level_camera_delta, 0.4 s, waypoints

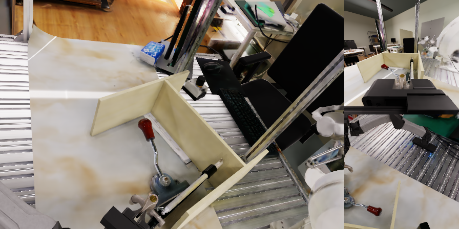R 144 604 283, 53 0 85, 84 6 -53, 6. Camera 765, 25 68 69, 94 -34 0

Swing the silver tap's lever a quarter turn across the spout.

R507512485506509504494
